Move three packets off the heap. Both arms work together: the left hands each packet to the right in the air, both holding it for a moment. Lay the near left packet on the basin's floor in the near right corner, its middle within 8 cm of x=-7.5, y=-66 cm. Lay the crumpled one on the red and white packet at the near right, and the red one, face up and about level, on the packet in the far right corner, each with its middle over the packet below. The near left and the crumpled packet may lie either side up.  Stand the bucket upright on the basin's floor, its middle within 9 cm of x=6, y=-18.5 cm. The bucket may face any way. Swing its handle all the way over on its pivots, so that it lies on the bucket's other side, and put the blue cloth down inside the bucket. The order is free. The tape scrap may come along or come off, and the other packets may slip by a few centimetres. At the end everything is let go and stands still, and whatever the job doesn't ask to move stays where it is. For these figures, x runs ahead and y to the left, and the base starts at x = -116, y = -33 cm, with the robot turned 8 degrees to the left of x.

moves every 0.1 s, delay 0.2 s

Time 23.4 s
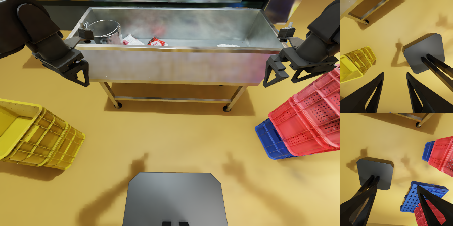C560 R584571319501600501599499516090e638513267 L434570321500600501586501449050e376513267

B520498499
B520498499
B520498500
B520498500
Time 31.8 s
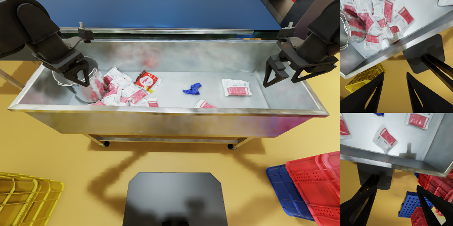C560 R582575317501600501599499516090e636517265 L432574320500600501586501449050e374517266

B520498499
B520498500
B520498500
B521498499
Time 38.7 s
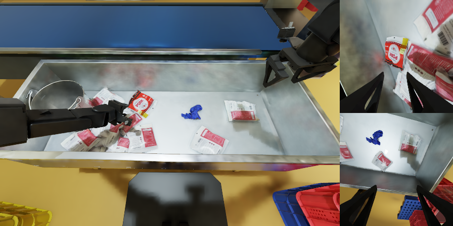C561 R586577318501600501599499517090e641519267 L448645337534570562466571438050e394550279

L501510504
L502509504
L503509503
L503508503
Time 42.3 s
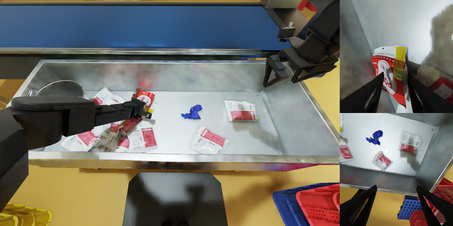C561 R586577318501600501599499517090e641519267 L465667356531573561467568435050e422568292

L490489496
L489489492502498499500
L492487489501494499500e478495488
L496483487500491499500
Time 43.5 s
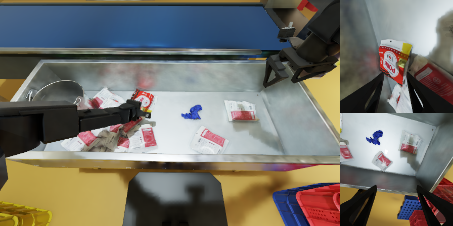C561 R586577318501600501599499517090e641519267 L460659350520571568479571432050e411565286

L498498500
L498498500
hold
hold
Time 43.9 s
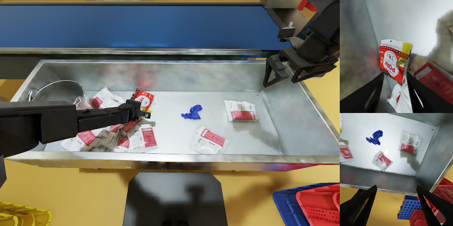C561 R586577318501600501599499517090e641519267 L460658350520571568479571432050e411565286

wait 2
L492503500500499500500
L484507500501497499500
L485512503
L487517506
L495514512
L505512515
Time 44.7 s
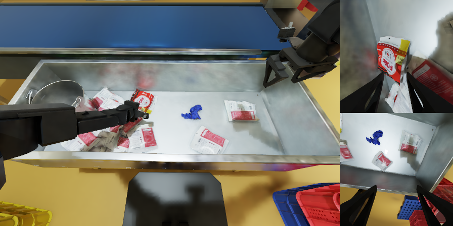C561 R586577318501600501599499517090e641519267 L455661350519571568481571432050e411567285

L508508514
L504505514
L499502510
L499501511
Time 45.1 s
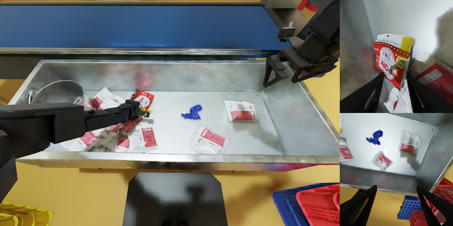C561 R586577318501600501599499517090e641519267 L457664355519570568481571432050e416569287

L502501511
L503501512
L504501511
L503501511
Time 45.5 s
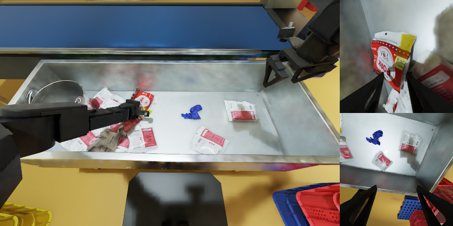C561 R586577318501600501599499517090e641519267 L456666356519571568481570431050e418570288

L502501512
L502500511
L502498509
L501497507
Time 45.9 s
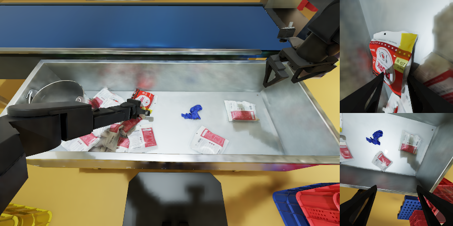C561 R586577318501600501599499517090e641519267 L457668358519571567481570431050e420571289

L501497506501500501460
L501497506501500501460
L501496507501500501464
L499497506501500501470
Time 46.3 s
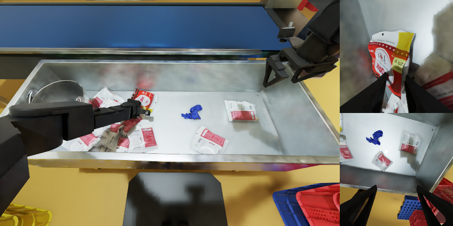C561 R586577318501600501599499517090e641519267 L458668358519572567481570431034e421571289

L499496507501500501470
L498497507501499501470
L498496507
L498497506
L498497506
L498497506
L498497506
L498497506
L498497506
L498497506
R491504503503495505500 L497490502
R481510505507490509500 L497483499
R478514503508488511500 L498475496500501499490
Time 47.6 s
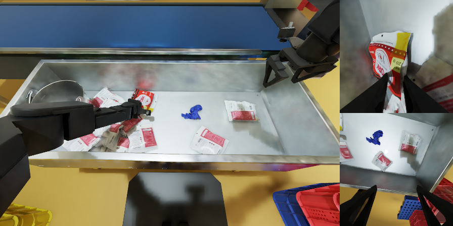C561 R586577319500600502598500518090e641519267 L458668358519571567481570431030e421571289

R477514501507488511500e502503497 L496473494499501498474
R479512502507489510500e502502497 L497471492499500498478
R482513502507488509500 L499471488497501498482
R482515503508488510500 L501468484496502497485
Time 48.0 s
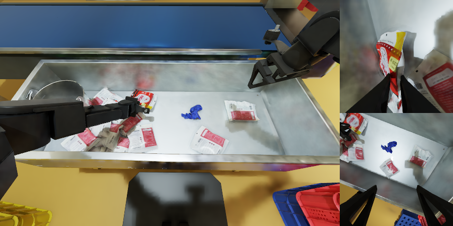C561 R575581322482598514592512536090e641523266 L457660357519571568482570431018e414566288

R483517502506489510500 L502464486496502497487
R484514506507491510500 L504460486496502496488
R483513509508491510500 L507454491496502495489
R481515507508489510500 L511452494496502494489
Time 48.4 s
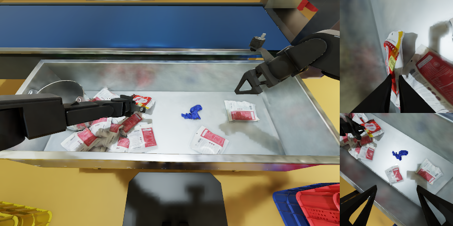C561 R565587323464591519580519556090e641526266 L454651350520577561484564425013e404558285

R481515508508489510500 L513453495495501493490e482478492
R478516508507489510500 L516456494493501493490e486481493
R476516508507489510500 L519457494493501492490
R477516508507489510500 L521457496493502492490
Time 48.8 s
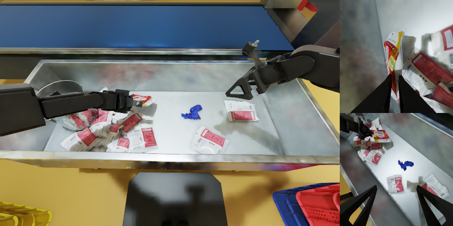C561 R556592325445580524564522573090e640531267 L457636344526583550489554416013e397549283

R477517508507488510500 L522458497492502492490
R478517509508489510500e487524512 L522461497491501492490
R478518509507489510500e485526512 L522463496490501492490
R477517509507489510500 L523467496491501493490
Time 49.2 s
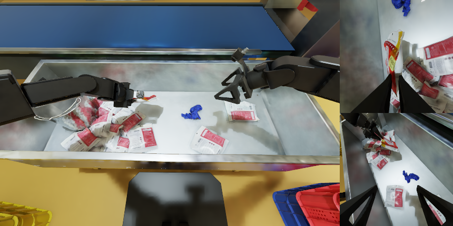C561 R547596327431569522548520586090e637536271 L464626340534586537494542409013e395544283

R477515512508490510500 L524469496491502493490
R477515511507490511500 L528473494490502492490
R478517510507489510500 L529476496490502492490
R478517510507490509500 L526480497491501493490
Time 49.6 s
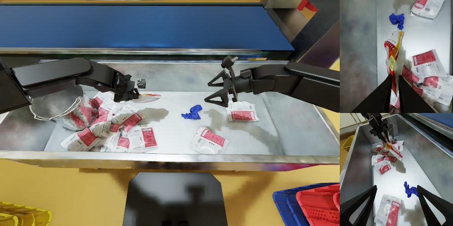C561 R538601329418555516528514595090e631545277 L471616335542588521498525403013e395540285

R480513510506492508500 L520484499492500494490
R484511507504495506500 L514487501495500495490
R487508505502497505500 L511489503497500497490
R488507502502497504500 L510489502497500497490
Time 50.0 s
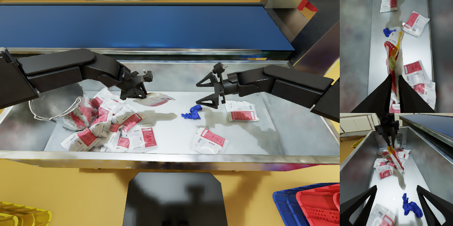C561 R529605332410543508511506599090e623551283 L480611331551586507499509400013e398539288

R488506502502497503500 L510490502498501497490e505502504
R489504501501497503500 L509491502498501498490e504502503
R490504501501498502500 L509493502498500497490
R491504501501499502500 L508496500498500498490
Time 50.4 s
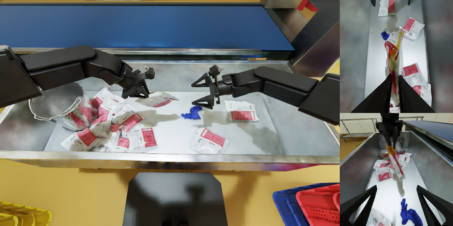C561 R526607332408538504506503600090e619554285 L483608331554584503499504400013e399539289

R490504500501498503500 L508496499497500498490
R490504500501498502500 L508496499498501498490
R493504501 L506497500
R496502500 L504498500
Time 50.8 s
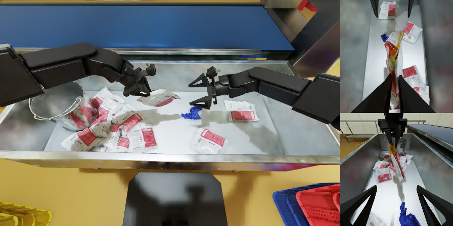C561 R523608333406535502503500600090e616556287 L485607330556583500499501400013e400539290

R498502500 L503498500
R497501499 L503498500
R497501499 L503498500
R498501499 L502498500
hold
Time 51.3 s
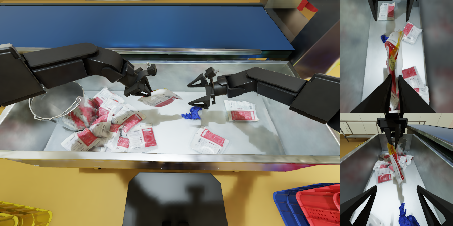C561 R522609333406535502502500600090e616556287 L486606330556583500499501400013e401539290

hold
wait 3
R489503500
R478506501
R470509499
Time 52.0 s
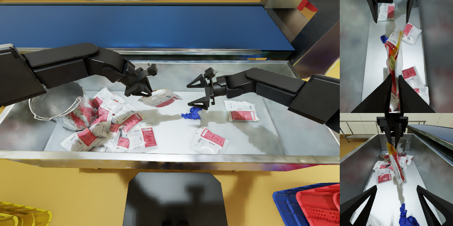C561 R521609333406535502503500600090e614557288 L486606330556583499498500400012e401539291

R471509498
R476511499
R480510499
R484508499
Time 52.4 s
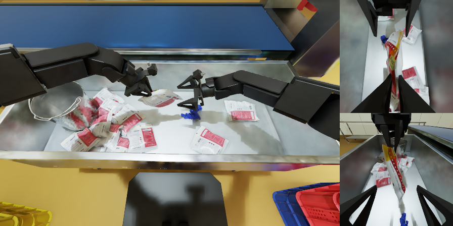C561 R509612334406533502502500600090e607561291 L486606330557582500498500400012e401539291

R492506499
R495506498
R494507498
R492507497499499500500
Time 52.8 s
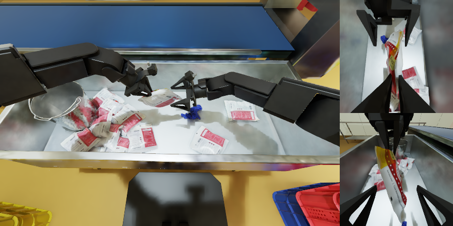C561 R505613334406533503503500600090e603563292 L486606330557582500499500400012e401539291

R492507496
R494507498
R495507498
R494506497e495505499
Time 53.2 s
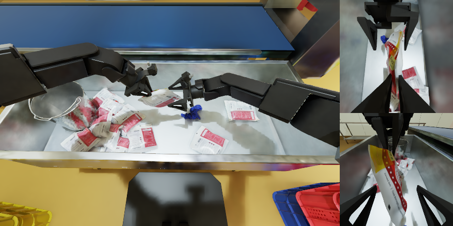C561 R501615334405532502503500600090e601565293 L486606330557582500499500400012e401539291

R496505497e497505498
R498502498
R501499501500501499460
R501498502500501500460
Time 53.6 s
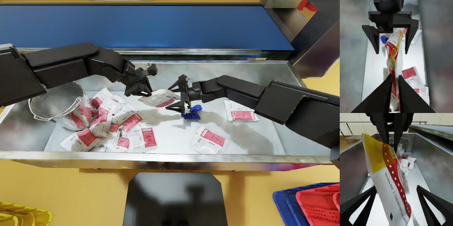C561 R499617333406533501502501600090e599566293 L486606330557582500499500400012e401539291

R501497500500500500460
R501497500500500500460
R501498500500500500460
R501498500500500500472
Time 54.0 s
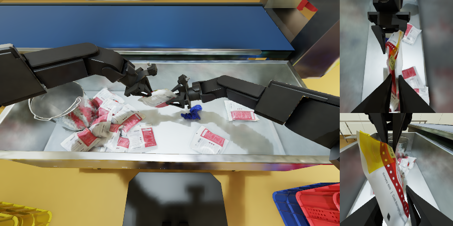C561 R500617333406534502502501600035e599566293 L486606330557582499498500400012e401539291

R501498502501501500480
R502498502501500500481
R502498502500500500481
R501498501500500500482
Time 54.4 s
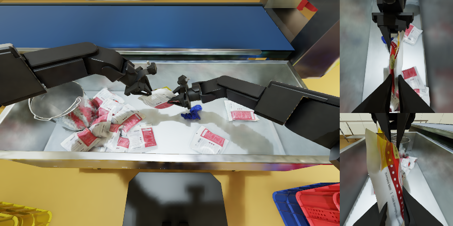C561 R499617333406534501501501600019e599566293 L486606331557582500499501400012e401539290

R500498501
R500498501
R500498501
R500498502
R500498502
R501498502
R501498502
R500498502
R500498502 L501499499500500500540
R500498502 L501499499500500500540
R501498502500501500484 L501499499499500500532
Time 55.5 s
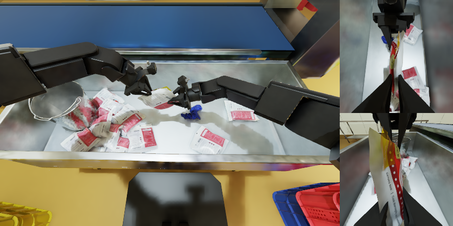C561 R499618332406534500501501600017e599566293 L486606331557582500500501400015e401539290

R500498499500500500485 L500499501500500500511
R499498498500499501485 L499500502
R498498497 L499501502
L499500502
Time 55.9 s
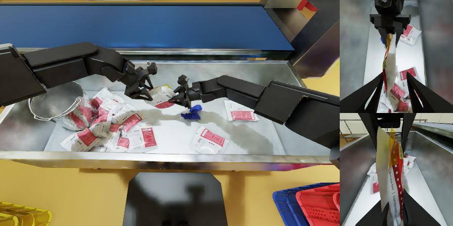C561 R500618334406535502502501600016e599566293 L486606330557582499499500400050e401539290

R514495498 L491488501
R527490497 L484477501
R537490500500504496490 L479481503501494504506
R539490506501508493490 L478491504502489507506
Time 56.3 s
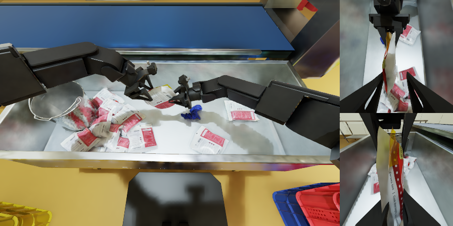C561 R501617333406534501501501600016e601566292 L486604330557582498498499400050e400539290

R531490503503509491490 L485502496501488507500
R526492500503511490490 L488508494501488508500
R525493497502511489490 L488510493501488509500
R527496495501511489490 L487514491500487509500
